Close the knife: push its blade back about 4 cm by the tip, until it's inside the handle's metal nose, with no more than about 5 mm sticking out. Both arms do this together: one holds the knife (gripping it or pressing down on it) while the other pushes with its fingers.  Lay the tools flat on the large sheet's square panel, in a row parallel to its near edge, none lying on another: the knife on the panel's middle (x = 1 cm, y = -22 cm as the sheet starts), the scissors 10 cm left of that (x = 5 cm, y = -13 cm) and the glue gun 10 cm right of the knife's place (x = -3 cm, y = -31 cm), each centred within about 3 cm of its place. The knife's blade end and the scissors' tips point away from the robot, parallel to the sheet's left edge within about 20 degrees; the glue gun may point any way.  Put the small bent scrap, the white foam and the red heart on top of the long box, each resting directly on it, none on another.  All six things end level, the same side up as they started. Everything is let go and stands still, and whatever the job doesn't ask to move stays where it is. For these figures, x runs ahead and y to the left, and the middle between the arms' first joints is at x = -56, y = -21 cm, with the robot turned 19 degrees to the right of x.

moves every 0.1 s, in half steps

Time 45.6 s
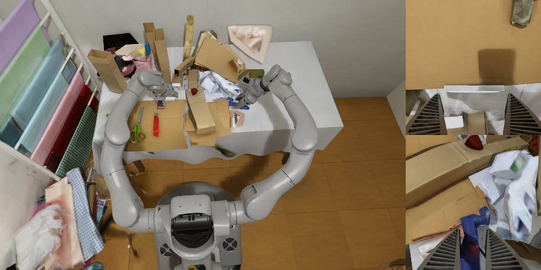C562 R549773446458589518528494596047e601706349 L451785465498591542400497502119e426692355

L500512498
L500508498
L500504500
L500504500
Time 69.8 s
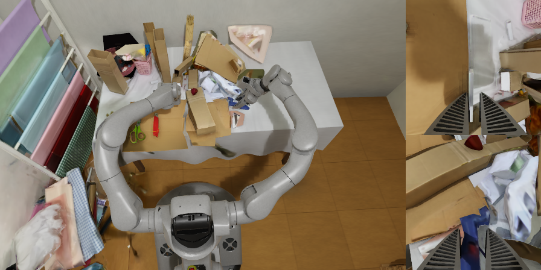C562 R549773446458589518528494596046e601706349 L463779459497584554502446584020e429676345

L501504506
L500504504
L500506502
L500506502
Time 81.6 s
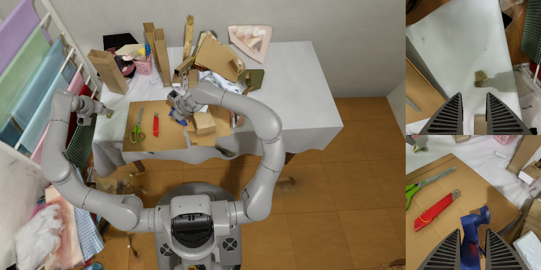C562 R466768421469589533564493577046e564685360 L372777434511590543405497532045e379692320

R463554487 L474534502
R473548488e486528519 L482526498
R483538493e493526517 L490514497
R485530491 L492508497
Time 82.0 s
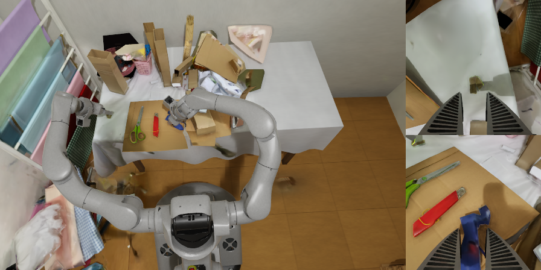C562 R461775420470589534564493577046e561688362 L370781434512590542405497532045e379693321

R490518495 L494504498
R496512496 L496504498
R498508498 L496504498e506490502
R500506500 L496504498e506490502
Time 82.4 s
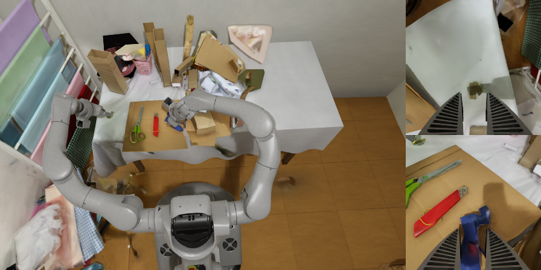C562 R461777419469589533564493577046e560689363 L369783433512590541405498532045e379693321

R500504500 L499486508
R500504500
R500504500 L496506496
L496504496
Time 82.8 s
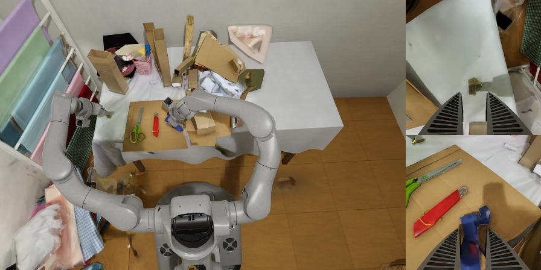C562 R461777419469589533564493577046e560689363 L369781434512590542405497532045e379692321

hold
hold
hold
hold
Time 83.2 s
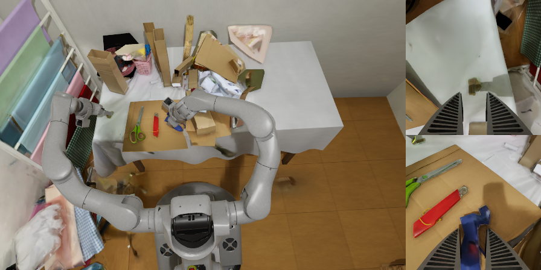C562 R461777419469589533564493577046e560689363 L369781433512590542405497532045e380692321

hold
L500506502
L500510502
L500514500500502500500
L500510500
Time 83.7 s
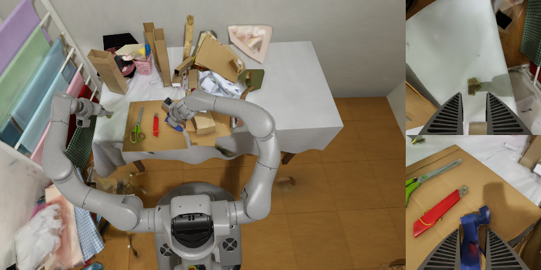C562 R461777419469589533564493577046e560689363 L369782434512590543405497532045e379693321

L500512498
L498514498
L498516498498502500500
L500512498
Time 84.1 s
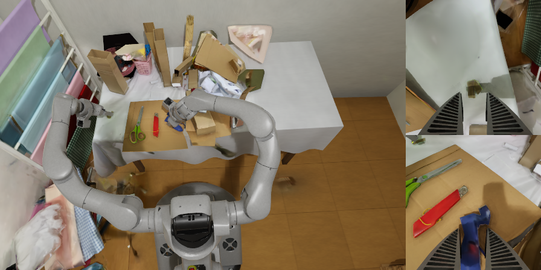C562 R461777419469589533564493577046e560689363 L369784434512590542406497533045e379693322

L498510498
L498512498
L498514498
L498512498
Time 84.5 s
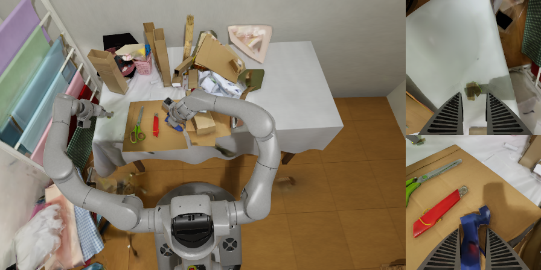C562 R461777419469589533564493577046e560689363 L369786434512590542406497533045e379694322

L500512496
L502512496
L502510498
L502508498
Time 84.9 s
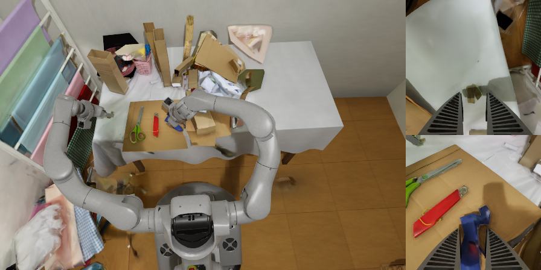C562 R461777419469589533564493577046e560689363 L369787434512590542406497533045e379694322

L500508498
L500508498
L502508498
L502508498
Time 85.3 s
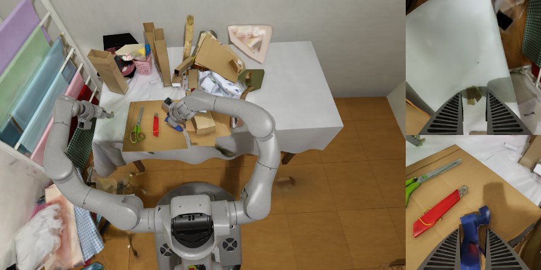C562 R461777419469589533564493577046e560689363 L369788434512590542406497533045e379695322

L502508498
L502508500
L500500500
L500500500
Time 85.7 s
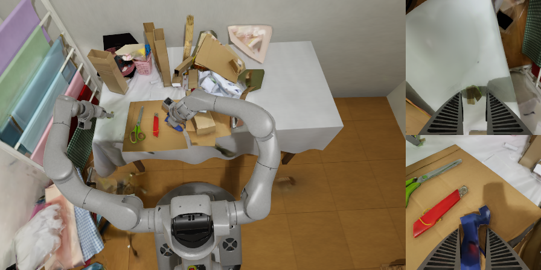C562 R461777419469589533564493577046e560689363 L369788434512590542406497533045e379695322

hold
hold
L500504498
R500500500500502500520 L500504498500500500495
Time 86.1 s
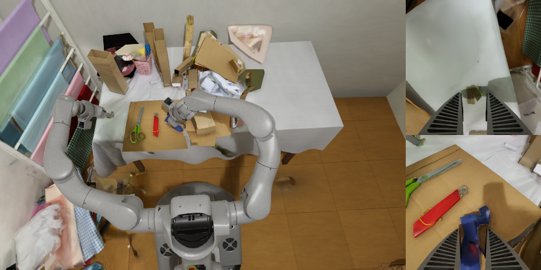C562 R461777419469589533564493577046e560689363 L369788434512590542406497533045e379695322

R500500500500502500520 L500502498500500500495
R500500500500500500518 L498502498500500500495
L500500500500500500495
L500500500500500500495
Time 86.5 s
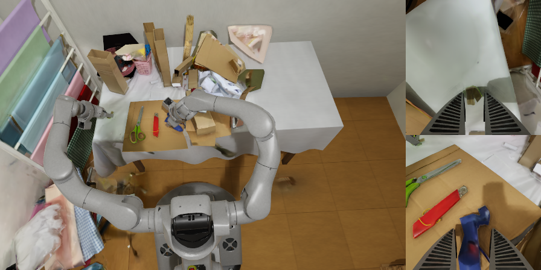C562 R460777419470589533564493576064e560689363 L369788434512590542406497533035e379695322

L500500500500500500495
L500500500500500500495
L500500500500500500495
L500500500500500500495
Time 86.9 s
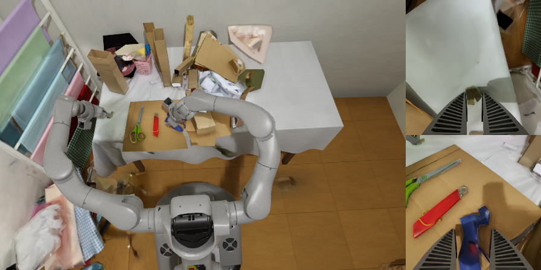C562 R460777419470589533564493576064e560689363 L369788434512590542406497533028e379695322

L500500500500500500495
L500500500500500500495
L500500500500500500495
R504468498 L500496500500500500509
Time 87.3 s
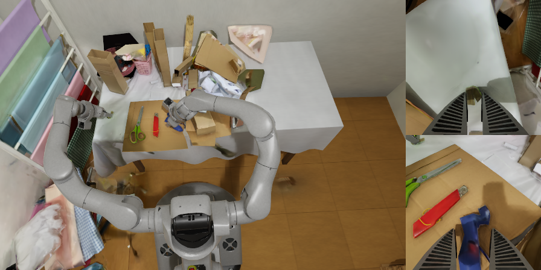C562 R460777419470589533564494576064e560689363 L369788434512590542406497533027e379695322

R508438499 L500490500
R514416501503498506500 L500482500
R522412500505496508500e540486483 L500478500
R526432502503498506500e537494489 L498486500
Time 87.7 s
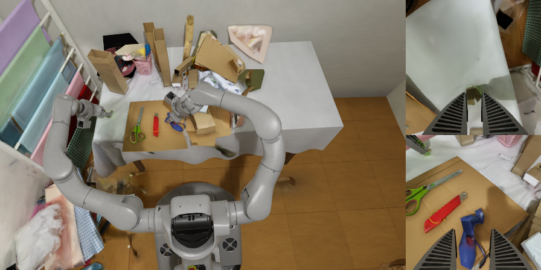C562 R464763418467588533563495577064e565685360 L369785434513590542406497533027e379694322

R524454506504500504500 L498494500
R512472505
R500484502
R496490500
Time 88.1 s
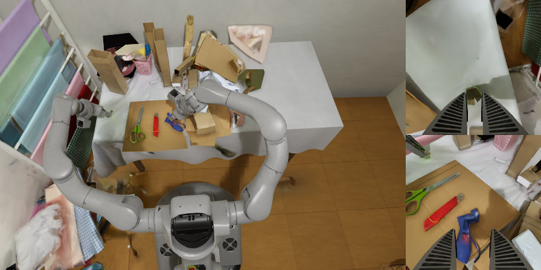C562 R467760419466588534564495577064e568685359 L369785434512590542406497533027e379694322

R496492500
R496492500
R496492502
R498494502
R498496502
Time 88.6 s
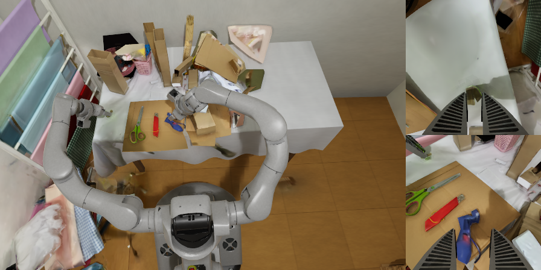C562 R467759418465587534563495577064e569685359 L369785434512590542406497533027e379693322

hold
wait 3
R545484508502496504500 L504498498
R593470518503494508500 L510496499
R617466520503496510500 L520490498
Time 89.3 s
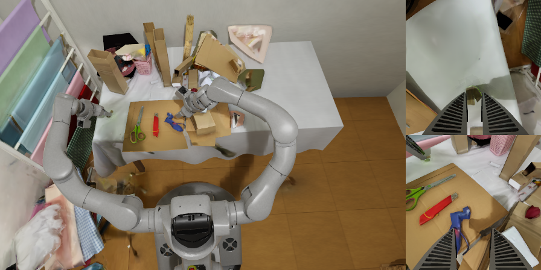C562 R478754421462585536561494579064e579688356 L370785434512590542406497533027e379693322

R617466518503496510500 L528486498
R615472516501496510500 L538480497
R615478516499496512500 L547476494
R613490520499496510500 L561472493
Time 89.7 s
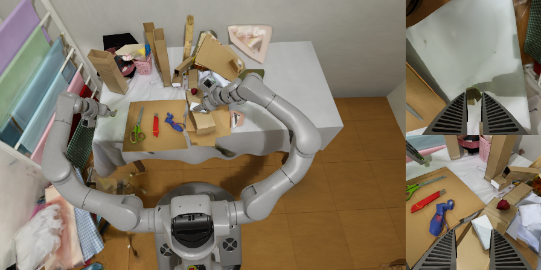C562 R501746426454581537558495582064e596697350 L378781433512590542406497533027e379692320

R611502521499498510500 L571472492
R605510521499498508500 L575476488
R601512521497496508500 L575478486
R600510523497496508500 L575480488
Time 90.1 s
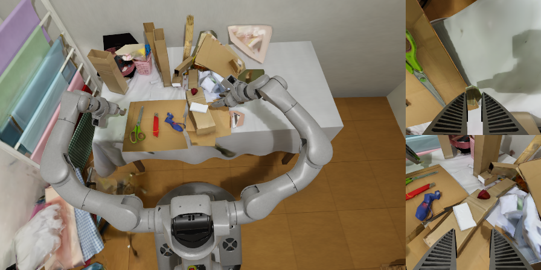C562 R523746432450578537555496583064e606706343 L394776431512590542406498533027e379689318

R600508527499498510500 L573482488e512476497
R600508529501498508500 L573488488e516472499
R600502531503496508500 L574474500
R572498522501498506500 L574480498
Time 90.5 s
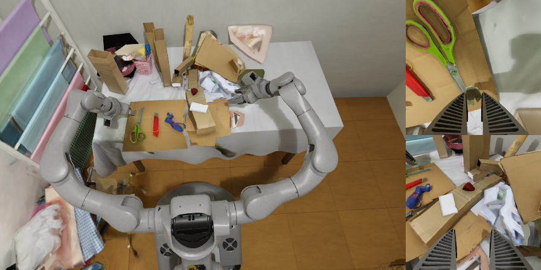C562 R543747438445575537554497584064e611712338 L409773428512590541406498533027e382685318

R549500514499500506500 L575488494
R524502506e502514500 L579490495
R508504503e502512502 L581488495
R500516496 L583488493
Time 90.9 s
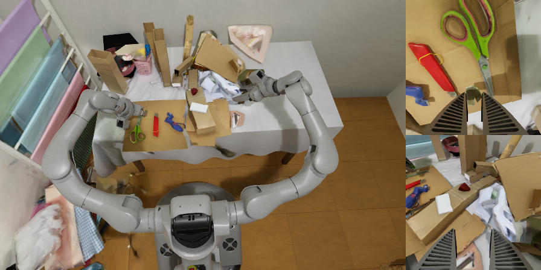C562 R547745440444574537553498584064e612714337 L425772426512590541406498533027e385682319

R502514496 L585486493
R500508498 L585488493
R500508498 L587488493
R500506498 L587490493
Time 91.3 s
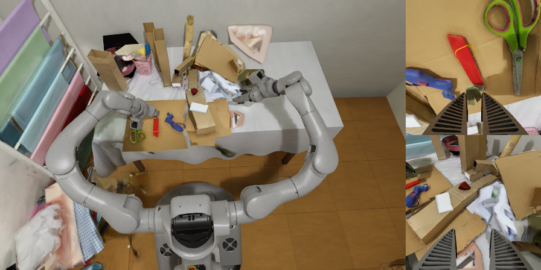C562 R547746440444574537554499584064e612714337 L442770424513590541406498533027e391677321

L587492493
L587494491
L587494489e530490525
L585494489e530496527
